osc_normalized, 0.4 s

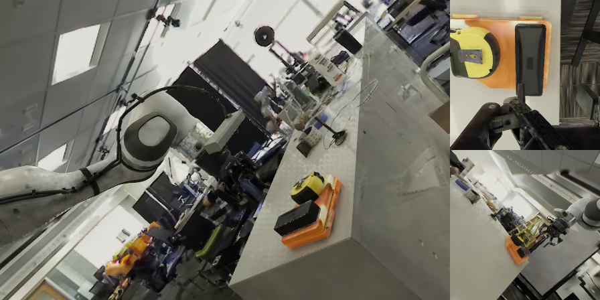R 560 26 168, 2 2 -100, -98 -20 -2, 60. Camera 229 -534 345, 55 83 -7, 52 -41 -75

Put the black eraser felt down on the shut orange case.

[0.000, 0.000, 0.000, 0.000, 0.000, 0.000, -0.38]
